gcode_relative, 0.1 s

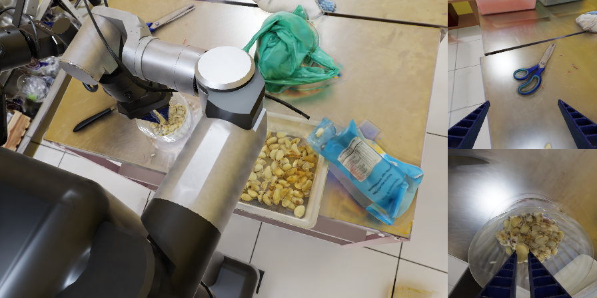R 294 37 49, 0 0 -100, 65 -76 0, 17. L 440 311 126, 79 -23 -57, -27 -96 3, 103. Camera 89 -343 743, 24 27 -93, 34 -92 -19

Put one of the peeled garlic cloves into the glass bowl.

T1 G91 G1 X1.2 Y0.0 Z-0.5 A0.0 B-0.3 C0.1 S0.0
